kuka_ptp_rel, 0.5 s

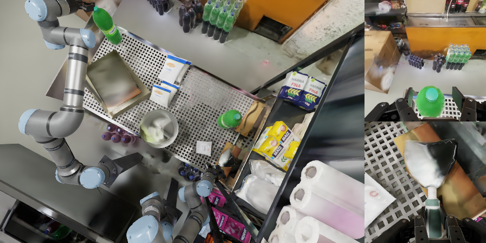R joints 62 -83 145 -173 -88 -5, 442 -323 43, 33 -14 -93, -39 -92 0, 31. L joints 119 -48 43 -129 -102 12, 772 770 409, 69 15 -71, 21 -98 0, 74. Camera 493 -39 1333, 6 5 -100, 58 -81 -1

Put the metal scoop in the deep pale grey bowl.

R: PTP_REL {A1 0.00, A2 -5.56, A3 -1.56, A4 7.16, A5 0.06, A6 -0.09}
R: GRIP(0.0)
L: GRIP(74.3)
